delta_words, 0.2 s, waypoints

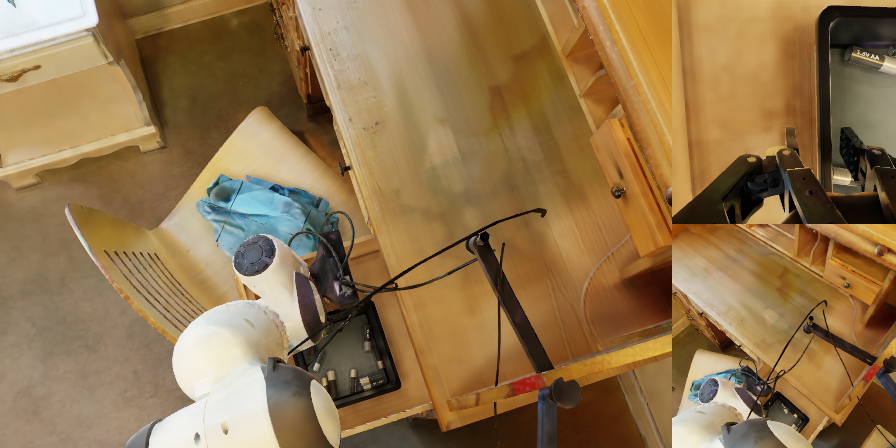R -21 1386 192, 28 95 -11, 28 -19 -94, 36. Camera 1265, 0 97 25, 100 0 0

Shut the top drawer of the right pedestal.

R left 7 up 71 near 15 tipnear 1 close 3
